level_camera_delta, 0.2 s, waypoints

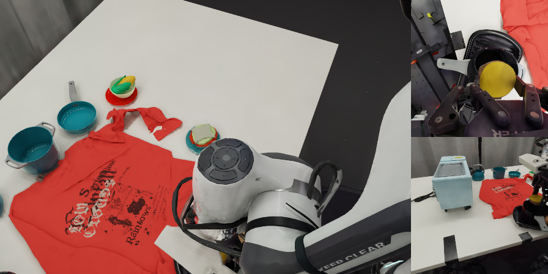R 26 719 231, 0 100 0, -81 0 59, 65. Camera 847, 0 82 58, 100 0 0

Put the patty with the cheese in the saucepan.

R501516500500500500465
